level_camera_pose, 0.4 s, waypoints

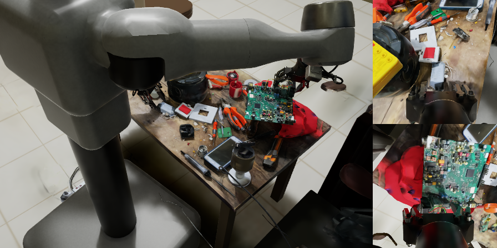R 348 817 926, -14 93 33, -98 -18 9, 74. L -92 927 957, 48 87 -10, -44 14 -89, 50. Camera 947, 0 73 68, 100 0 0
R587704482486593533402482509074 L477732489548587490456514411050

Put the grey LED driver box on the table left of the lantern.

R587704482486593533402482509033 L477732489547588491456514411028
